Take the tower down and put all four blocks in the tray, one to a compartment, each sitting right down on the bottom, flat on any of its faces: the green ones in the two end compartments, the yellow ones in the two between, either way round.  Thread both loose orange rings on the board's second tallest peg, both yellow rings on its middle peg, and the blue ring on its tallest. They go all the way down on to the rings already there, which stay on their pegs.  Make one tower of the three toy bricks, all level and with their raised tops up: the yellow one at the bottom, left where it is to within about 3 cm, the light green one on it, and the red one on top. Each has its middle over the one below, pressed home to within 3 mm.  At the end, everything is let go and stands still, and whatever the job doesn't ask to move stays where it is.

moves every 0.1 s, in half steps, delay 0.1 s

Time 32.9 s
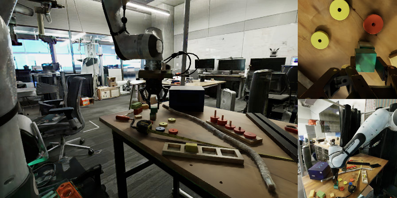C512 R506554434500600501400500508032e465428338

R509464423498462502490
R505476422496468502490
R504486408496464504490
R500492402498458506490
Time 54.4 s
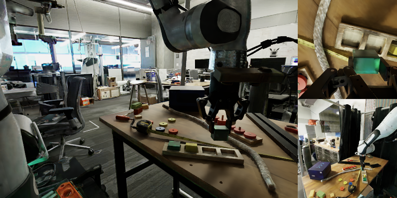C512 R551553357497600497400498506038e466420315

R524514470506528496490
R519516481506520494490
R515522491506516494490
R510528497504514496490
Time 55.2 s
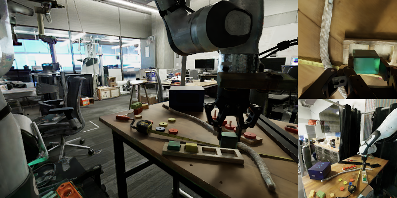C512 R553556352498600498402498522038e468421314

R510526501504506496490
R510520501506504496490
R510516501506504496490
R510512501504504496490
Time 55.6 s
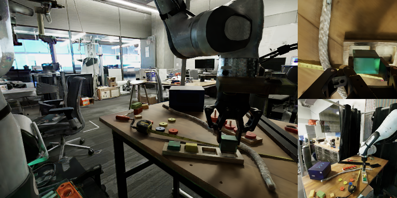C512 R554558352497600498403498523038e469421315

R510512501504502496490
R510512501504502496490
R510512501504502496490
R506510500
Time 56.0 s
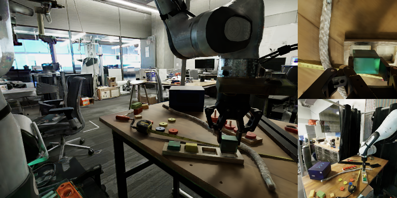C512 R554558352498600499403499524038e469421315

R504508500
R502504500
hold
hold
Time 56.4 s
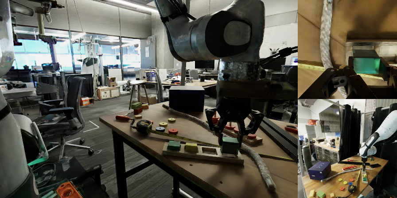C512 R555559352499600500403499525038e470422315

hold
hold
R498504500
R498510500500496500490
R498510500
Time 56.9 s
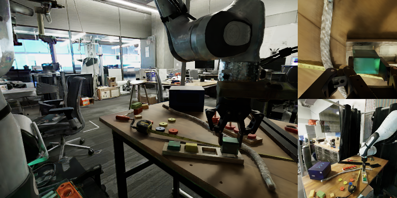C512 R555560352499600500403499524038e470422316

R500510500
R500506500
R500504500
hold
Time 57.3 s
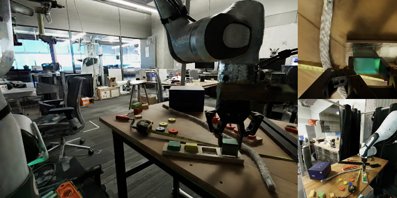C512 R555561352499600500403499523038e470422316

hold
R500506500
R500508500
R500514500
R498518500
R498520500
R498514500
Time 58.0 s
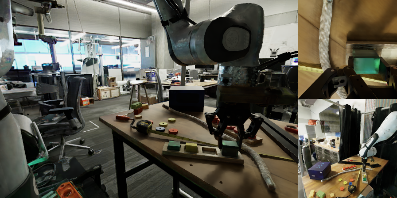C512 R555563352499600500403500523038e471422316

R500508500
hold
hold
R500502502500500500514
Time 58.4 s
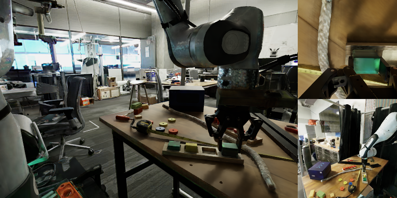C512 R554563352499600500403499523038e472423317

R500502502500500500512
R500502502500500500512
R500502502500500500506
hold
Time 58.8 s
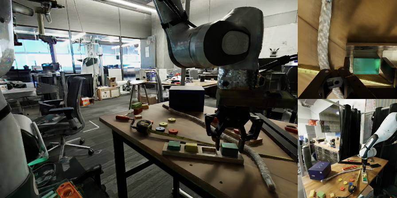C512 R555564352499600500403500523050e472423317

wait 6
R500476500
R500456500
R483444521500494500500
R462436540500490502500
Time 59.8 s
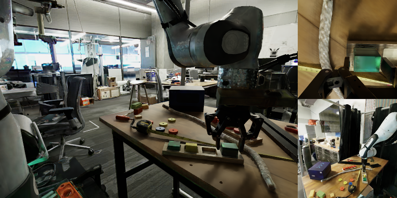C512 R555562353501600501403501522050e471422316

R449440547498488502500
R435454558498486502500
R428468560496486502500
R420478563494488502500
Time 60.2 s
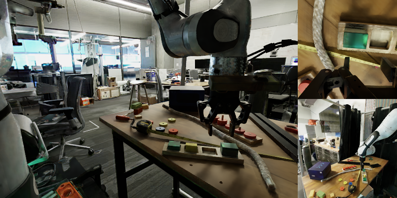C512 R550555363501600502401501515050e466420316

R434484542494492502500
R436486542494492502500
R436488542494492502500
R431488550494492502500
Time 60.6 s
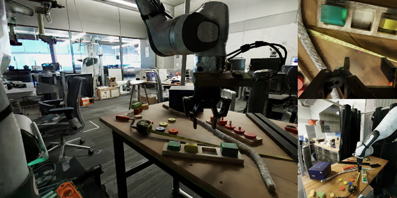C512 R542555373500600503400500508050e463420317

R442488538494494500500
R438488542494494500500
R439488544492492500500
R433488552492490500500
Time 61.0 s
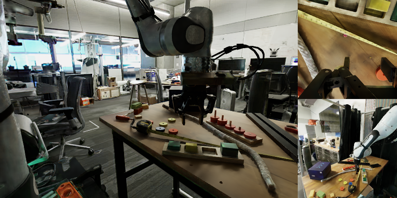C512 R535555382500600503400499503050e462420319

R444488537492494500500
R444488541492494500500
R445488543492492498500
R441488554492490498500
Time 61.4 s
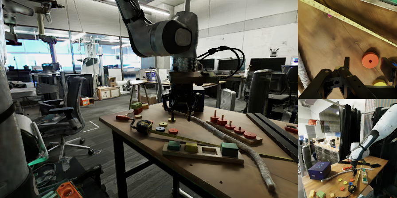C512 R527555390499600503400499497050e460420320

R452490541492494498500
R453490547494494500500
R453492549492492500500
R447494559492490500500
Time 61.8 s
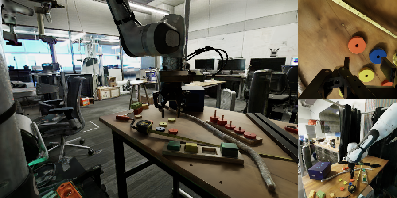C512 R519554399499600503400500491050e459420322

R459496549492494500500
R457500553492494498500
R455502555492492498500
R450502563492490498500
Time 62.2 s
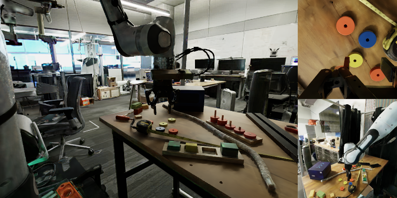C512 R511553408499600504401500485050e458420325

R459502549492492498500
R459502553490492499500
R457502555490492499500
R452502565492492498500
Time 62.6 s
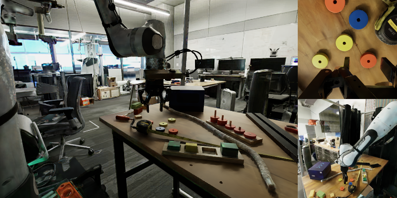C512 R504553416499600503402500479050e458421328

R461502552492494498500
R459504555492494498500
R459506557490492499500
R452508565490490499500
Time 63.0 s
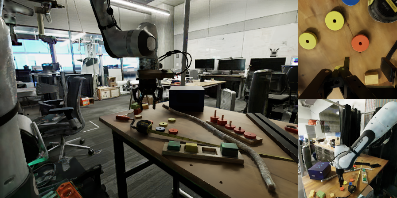C512 R497553426499600504403500474050e459423332

R463508552492494498500
R461516554492492496500
R465522552492492496500
R465524552492490496500
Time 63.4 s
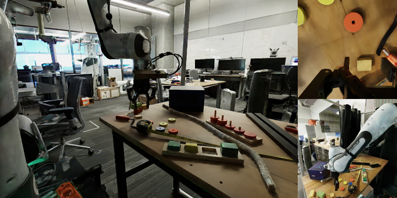C512 R490555434498600503405499468050e460426337

R474520542492494496500
R486528527492496496500
R497534512492496496500
R502538506492496494500
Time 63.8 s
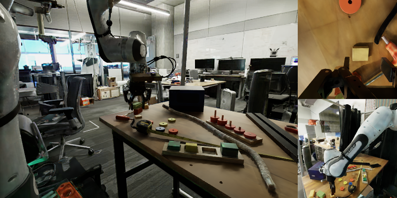C512 R485558440497600503407499464050e461429341

R504536504494496494500
R504528506494498494500
R504524508496498494500
R504522508498500494500
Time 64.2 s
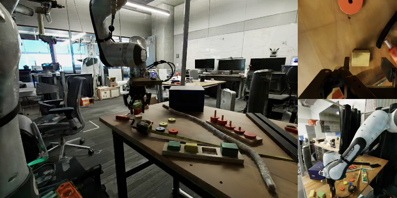C512 R485563439497600501408498462050e463431344

R506522508498500494500
R506520506498500494500
R506518506498500494500
R508514506498502494500
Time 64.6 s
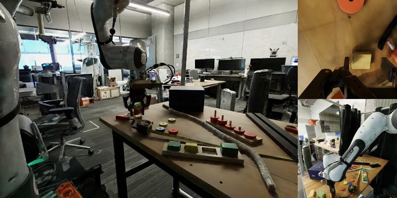C512 R485566440497600501408497462050e464432345

R508510506498502494500
R508506506498502494500
R508504506498502492500
R508502504498502492500
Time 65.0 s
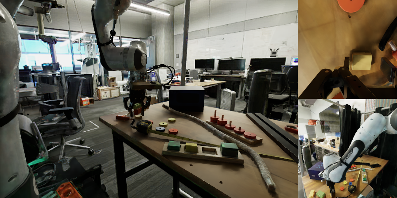C512 R485567440497600501408497461050e464433346

R506502504498502494500
R504502502
hold
hold
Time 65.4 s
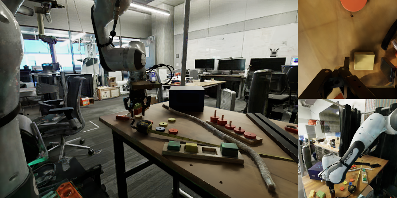C512 R486567441500600500407500462050e464433347

hold
hold
hold
hold
R498500498500500500460
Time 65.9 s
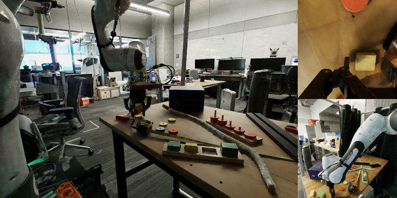C512 R486567441500600500407500462050e464433347

R498500498500500500460
R498500498500500500460
R498500498500500500463
R498500498500500500469
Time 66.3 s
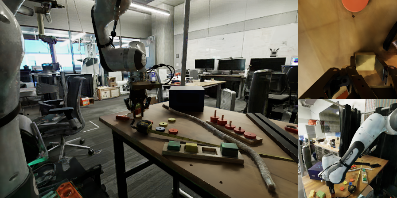C512 R486567441500600500407500462032e464433347

R498500498500500500469
R498500498500500500469
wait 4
R500478496500504500490
R502456494500510500490
R515440475500526500490
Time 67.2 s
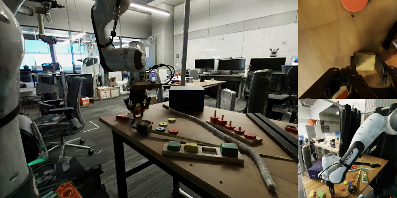C512 R486566441500600500407500464032e463432346

R525428454498540500490
R538434432498550502490
R545444415500556502490
R546460405500558504490
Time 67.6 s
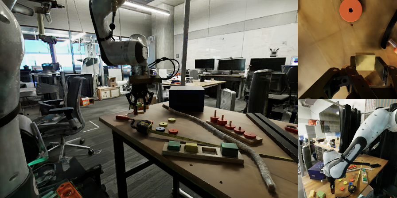C512 R491559436501600500401501484032e461429341

R546470399500558504490
R544476401502558504490
R544480403502558502490
R545484407504558502490
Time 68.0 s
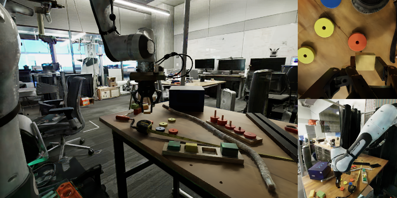C512 R499556423501600498401501513032e459424334

R545486411506558502490
R545488411506558502490
R545488413506558502490
R547488413506558500490
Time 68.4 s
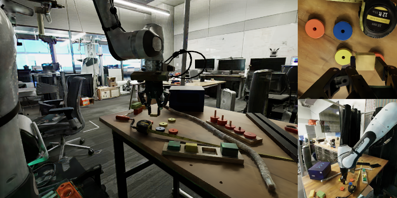C512 R507556410500600497409501541032e458422329

R547486415506558500490
R545486415506558500490
R545488415506560500490
R545488415506560500490
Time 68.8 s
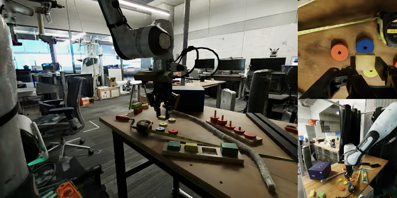C512 R515555398500600497424502565032e458420324

R545490417506558500490
R545490417508558500490
R545490419508558500490
R545490417508558500490
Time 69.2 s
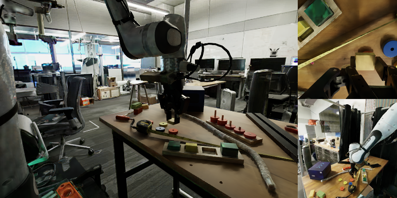C512 R523555386500600497446502584032e458419319

R545490417506558500490
R545490419506558500490
R545490419506558500490
R547492421506558500490
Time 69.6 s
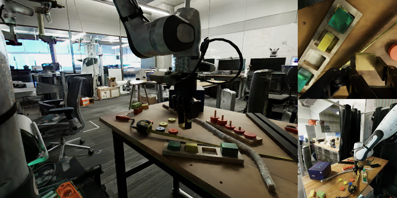C512 R531555374500600498472502596032e458418316

R547496419506558498490
R545500421506558498490
R542502427506554498490
R531502444504542500490
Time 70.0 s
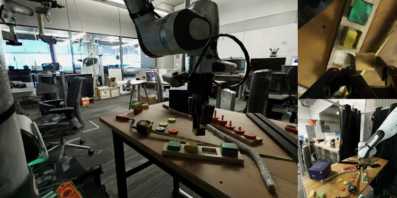C512 R539555362500600498500502600032e459418314

R522512461504536500490
R516522473504532500490
R513530479504530500490
R513534483504526500490
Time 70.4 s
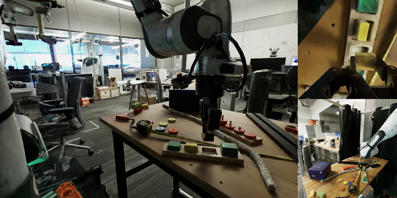C512 R541556357500600498517502599032e460418313

R509534489504518500490
R508530494504510500490
R506528498504506500490
R506526498504504500490
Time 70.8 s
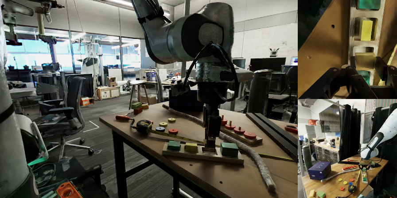C512 R542560355500600498522502597032e463419314

R506524498504504500490
R504522498504504500490
R504518500506504500490
R504514500506504500490
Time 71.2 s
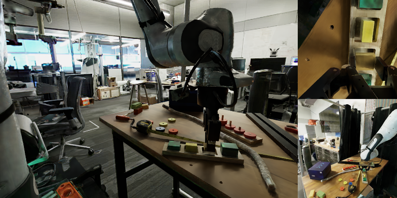C512 R542563355500600498523502597032e464420316

R504510500
R504506498
R504506498
R504504498
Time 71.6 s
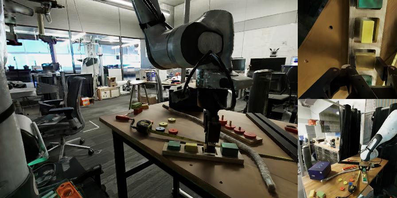C512 R542563356500600499524501597032e465420316

R502504498
R502504498
hold
hold
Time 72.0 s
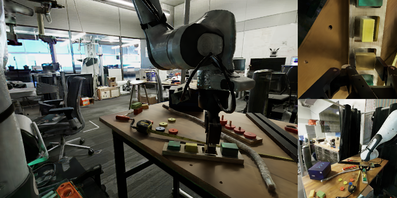C512 R543564355500600500525500597032e465420316

hold
hold
hold
hold
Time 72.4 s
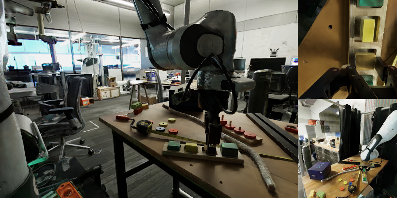C512 R543564355500600501524500597032e465420316

hold
R500500500498500500514
R500500500498500500511
R500500500498500500511
R500500500498500500505
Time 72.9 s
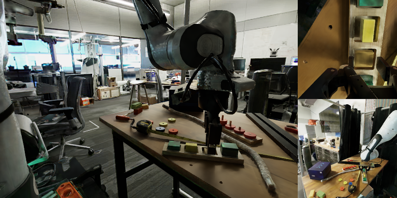C512 R543564355500600501524500597043e465420316

hold
hold
hold
hold
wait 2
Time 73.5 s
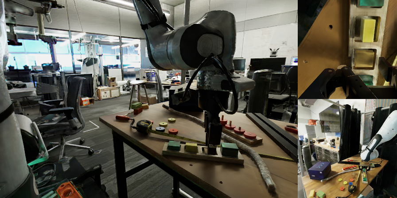C512 R543564355500600500524500597043e465420316

hold
R498482504500498500500
R496464506500496500500
R480454527500486500513
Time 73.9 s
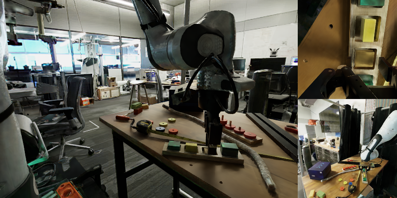C512 R543564355500600500523500597043e465420316

R461446548500480500513
R453450555502478502510
R444458563502476502500
R440468564500476502500
